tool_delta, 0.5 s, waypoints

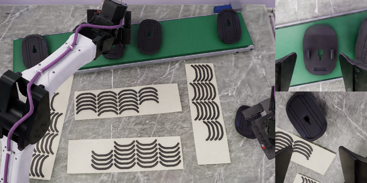R 358 748 202, 36 88 31, 42 14 -89, 86. L -70 758 531, 1 66 75, 100 1 -2, 78. Camera 863, 2 92 39, 100 -2 0

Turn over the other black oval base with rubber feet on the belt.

R506492502527528453501 L500500500500500500501
